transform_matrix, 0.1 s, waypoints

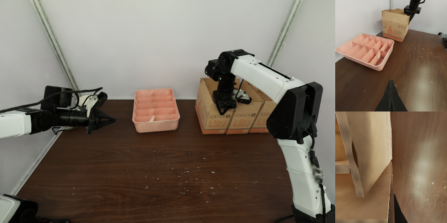R 403 -241 155, 7 -15 -99, -100 -6 -6, 2. L 316 212 180, 42 -79 -44, -88 -48 2, 0. Camera -113 -14 582, 77 2 -64, 2 -100 0
right matrix: 0.051 -0.996 0.072 0.403 -0.987 -0.061 -0.147 -0.241 0.151 -0.064 -0.986 0.155; gripper: 0.002
left matrix: 0.225 -0.878 0.422 0.316 -0.378 -0.478 -0.793 0.212 0.898 0.018 -0.439 0.180; gripper: 0.000

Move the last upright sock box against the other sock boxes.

right matrix: 0.054 -0.996 0.072 0.403 -0.987 -0.064 -0.147 -0.241 0.151 -0.063 -0.986 0.155; gripper: 0.035
left matrix: 0.216 -0.880 0.423 0.317 -0.380 -0.475 -0.794 0.212 0.900 0.011 -0.437 0.181
